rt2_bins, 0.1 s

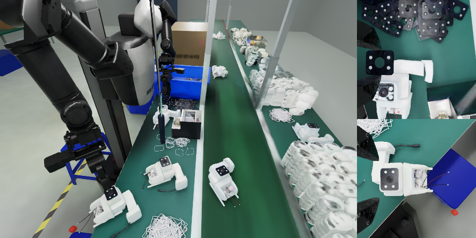R 11 -495 187, 2 -4 -100, -68 73 -5, 64. L 122 240 156, 4 -19 -98, -19 -97 18, 44. Camera 347 -840 819, -10 78 -62, 99 13 0

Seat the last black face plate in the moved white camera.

0 128 128 128 128 128 128 77 126 127 128 128 128 128 150
